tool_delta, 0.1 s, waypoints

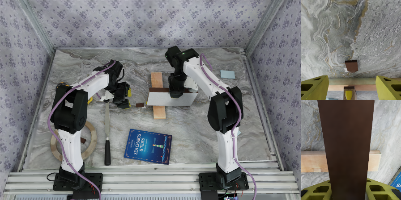R 105 844 517, -13 99 -1, 5 -1 -100, 22. L -106 919 518, 44 90 0, 1 0 100, 51. Camera 971, 0 87 49, 100 0 0

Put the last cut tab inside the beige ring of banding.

R499499505500500499478 L488497507501496498501
